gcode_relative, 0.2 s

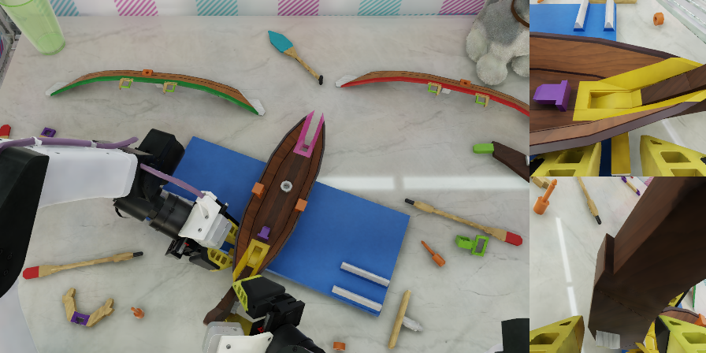R 148 59 77, 65 67 -36, 67 -27 70, 45. L 232 69 38, -34 -81 -49, -92 39 -1, 25. Camera 12 2 714, 46 3 -89, 1 -100 -2

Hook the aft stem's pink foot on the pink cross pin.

T1 G91 G1 X-8.8 Y-23.7 Z-5.7 A-4.0 B0.2 C-2.4 S46.8
T2 G91 G1 X-0.5 Y10.4 Z5.6 A0.5 B0.4 C-0.5 S25.0
